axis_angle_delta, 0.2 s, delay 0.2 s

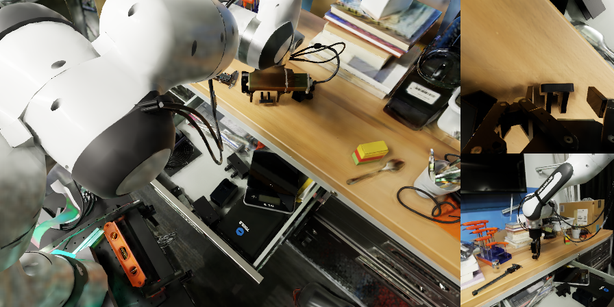R 659 162 366, -3 0 -100, -83 55 2, 72. Camera 287 -242 1052, 25 40 -88, 83 -55 -2

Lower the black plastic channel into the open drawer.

position: 0.4 -0.2 -0.5; rotation: -0.04 -0.73 0.69 1.8; gripper: 7.2
